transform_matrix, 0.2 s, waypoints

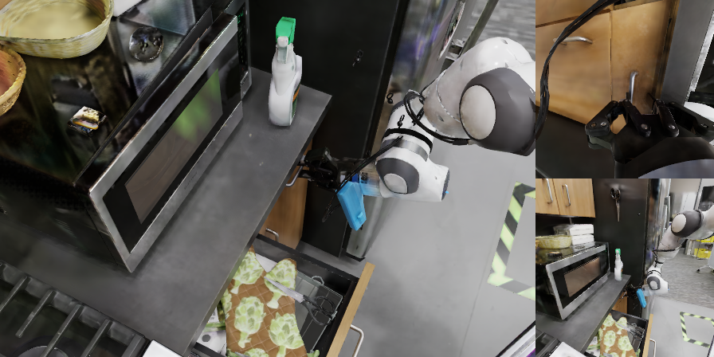R 670 -64 -79, 82 44 -37, 32 17 93, 42. Camera 144 437 964, 44 -34 -83, -61 -79 0
matrix: -0.477 0.322 0.818 0.670 0.879 0.173 0.444 -0.064 0.001 0.931 -0.366 -0.079; gripper: 0.042

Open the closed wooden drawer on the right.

matrix: -0.465 0.365 0.806 0.666 0.885 0.176 0.431 -0.064 0.016 0.914 -0.405 -0.093
